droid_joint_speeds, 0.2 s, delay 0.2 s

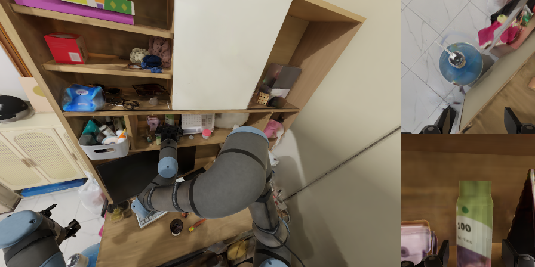R joints -43 -125 -106 50 36 0, 699 -77 527, 99 -14 0, -14 -99 0, 63. L joints -56 -87 -153 -21 92 -11, 334 379 222, 12 12 -98, 70 -71 0, 65. Camera 76 0 971, 72 -33 -61, -29 -94 15

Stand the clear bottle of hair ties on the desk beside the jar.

[-0.11, -0.05, 0.10, -0.05, 0.19, 0.00, 0.28, 0.00, 0.00, 0.00, 0.00, 0.00, 0.00, 0.27]
